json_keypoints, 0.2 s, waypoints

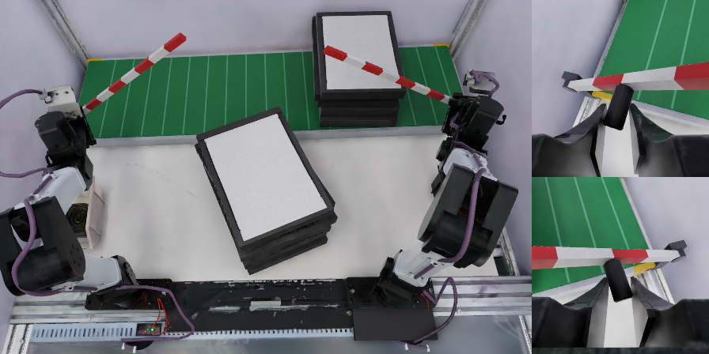R 407 -504 153, 88 -31 -34, -29 -95 12, 23. L 386 456 160, 87 37 -33, 33 -93 -16, 23. Camera -177 -51 953, 46 3 -89, 0 -100 -4
{"right": {"points": [300.9, -466.0, 193.9, 413.4, -483.1, 150.0, 400.9, -524.2, 155.2]}, "left": {"points": [282.2, 411.1, 199.8, 393.4, 435.8, 156.4, 379.2, 475.3, 163.3]}}

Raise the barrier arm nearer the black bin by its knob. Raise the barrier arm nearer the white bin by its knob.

{"right": {"points": [297.9, -514.2, 253.6, 408.2, -552.6, 224.4, 401.0, -570.9, 228.1]}, "left": {"points": [284.0, 454.4, 248.7, 392.2, 496.9, 217.4, 384.3, 514.9, 221.0]}}
